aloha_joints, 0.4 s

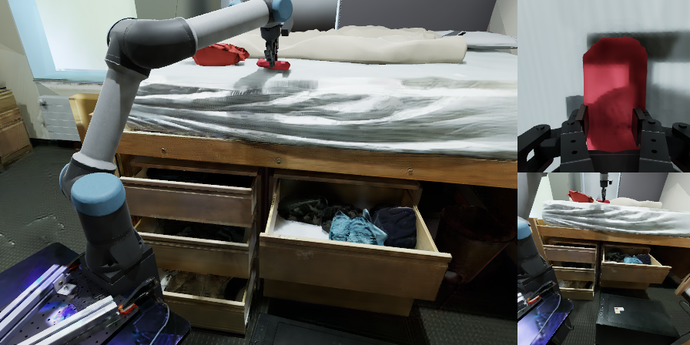R joints -197 -59 48 -99 -78 61, 798 -52 1233, 39 10 -91, -89 -22 -41, 35. Camera -354 -686 1432, 75 46 -48, 52 -85 0
[-3.441, -1.038, 0.836, -1.731, -1.359, 1.068, 0.42]

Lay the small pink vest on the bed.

[-3.442, -1.036, 0.827, -1.724, -1.358, 1.066, 0.75]
